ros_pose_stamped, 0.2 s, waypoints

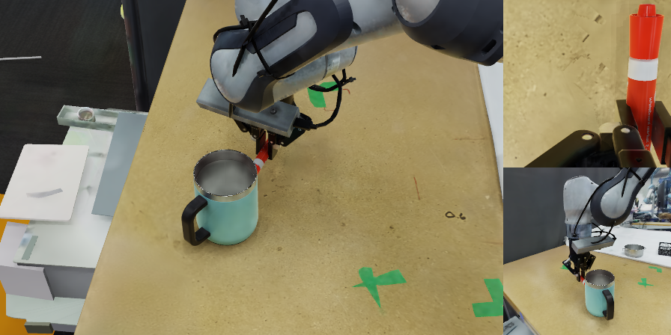R 606 282 43, 3 1 -100, 32 95 1, 16. Camera -189 199 860, 67 9 -73, 13 -99 0
pose: {position: {x: 0.6057, y: 0.2821, z: 0.0427}, orientation: {x: 0.163, y: 0.987, z: 0.005, w: 0.012}}
gripper: {position: 0.0162}

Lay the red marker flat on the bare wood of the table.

pose: {position: {x: 0.6010, y: 0.2664, z: 0.0633}, orientation: {x: 0.152, y: 0.988, z: 0.001, w: 0.002}}
gripper: {position: 0.0003}
